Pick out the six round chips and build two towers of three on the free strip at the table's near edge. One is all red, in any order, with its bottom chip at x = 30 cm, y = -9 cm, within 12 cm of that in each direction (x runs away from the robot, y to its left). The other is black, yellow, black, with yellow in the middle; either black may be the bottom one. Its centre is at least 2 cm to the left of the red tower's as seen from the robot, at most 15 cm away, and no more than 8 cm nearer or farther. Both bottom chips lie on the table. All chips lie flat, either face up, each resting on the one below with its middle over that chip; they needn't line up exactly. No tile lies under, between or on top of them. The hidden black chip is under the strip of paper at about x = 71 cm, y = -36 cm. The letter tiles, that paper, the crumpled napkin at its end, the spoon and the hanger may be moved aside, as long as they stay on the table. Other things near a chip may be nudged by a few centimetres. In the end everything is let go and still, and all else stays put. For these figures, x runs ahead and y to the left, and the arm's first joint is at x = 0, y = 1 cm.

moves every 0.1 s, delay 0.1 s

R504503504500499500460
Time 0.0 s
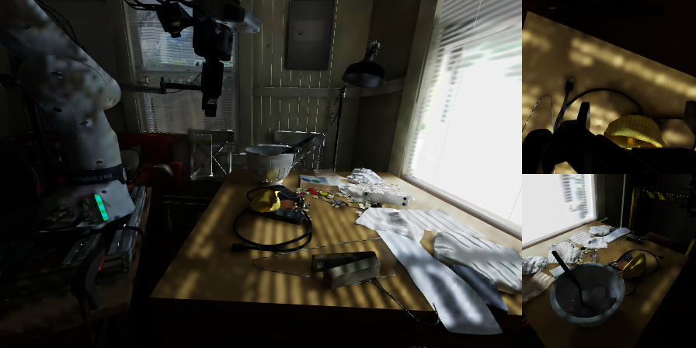C517 R470505375484598509468486594088e364413373

R507505508500497500460
R519513521500493499460
R530519532500489498468
R542528545501484497478
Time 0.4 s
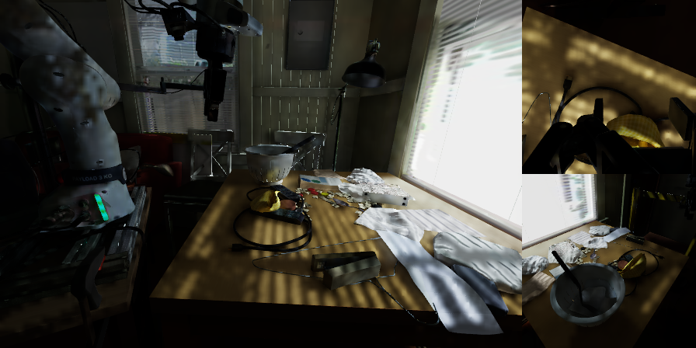C517 R472507378485598508465487593060e366412373

R550534553501481497488
R555537557500480497500
R559538558500479498500
R561538558500479498500
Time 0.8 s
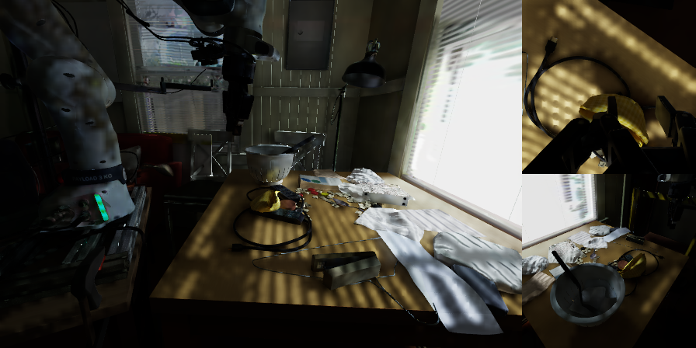C517 R484516393488599506449488585042e381409375

R563538557500478498500
R564538557500478498500
R565539558500478498500
R565539559500479497500
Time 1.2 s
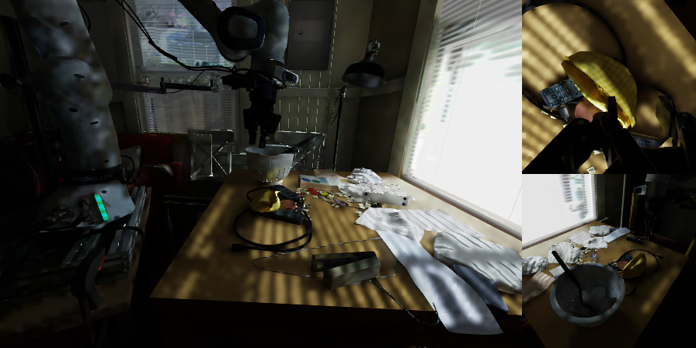C517 R500527410490599504431490572042e403408385

R565540560500479497500
R565540560500478497500
R565540560500478497500
R565541560501478496500
